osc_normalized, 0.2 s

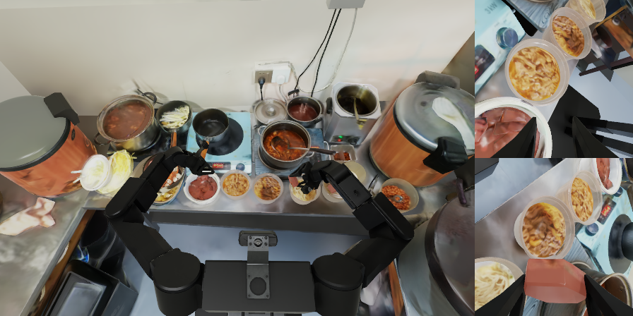R 451 -183 216, 10 67 -73, 53 59 61, 51. L 491 180 217, -4 -74 -67, -74 -43 52, 32. Camera -86 38 1331, 50 2 -87, 2 -100 -1

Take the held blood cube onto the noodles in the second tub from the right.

[0.003, -0.087, -0.154, -0.335, -0.065, 0.048, -0.01, 0.018, 0.334, -0.059, 0.275, 0.039, 0.024, 0.38]
